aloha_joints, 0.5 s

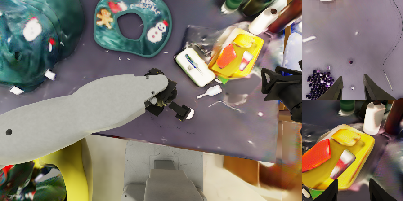R joints 24 -40 7 124 -46 -32 -24, 468 -287 124, 82 7 -57, 8 -100 0, 39. L joints 38 41 -74 -113 -41 36 85, 381 56 52, 0 0 -100, -84 54 0, 28. Camera 313 63 583, 12 3 -99, 2 -100 -3
[0.656, 0.717, -1.294, -1.971, -0.712, 0.627, 1.477, 0.31, 0.411, -0.705, 0.121, 2.156, -0.805, -0.556, -0.424, 0.43]

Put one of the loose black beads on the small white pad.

[0.642, 0.704, -1.301, -1.940, -0.715, 0.620, 1.446, 0.31, 0.411, -0.706, 0.121, 2.157, -0.808, -0.553, -0.424, 0.45]
